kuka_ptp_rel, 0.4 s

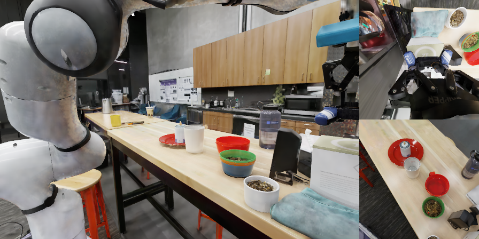R joints -109 30 60 -71 -15 101 -33, 324 -630 247, 26 -10 -96, 36 93 0, 64. Camera -183 -482 289, 85 51 -16, 51 -86 -4

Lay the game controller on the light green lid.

PTP_REL {A1 1.36, A2 -0.31, A3 -1.75, A4 0.54, A5 0.77, A6 -0.24, A7 -0.21}
GRIP(24.6)
